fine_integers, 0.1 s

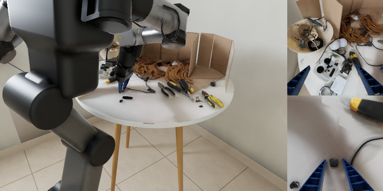R 283 51 13, -5 24 -97, 97 22 0, 37. L 332 312 193, 77 -23 -59, -26 -97 3, 101. Camera -418 -636 525, 69 54 -49, 62 -79 0
28286,5093,1254,-18305,-23007,-2295,3710,33233,31204,19251,26603,-3299,13344,10100

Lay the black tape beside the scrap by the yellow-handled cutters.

28292,5080,1312,-18332,-22992,-2236,3676,33233,31204,19251,26603,-3299,13344,10100
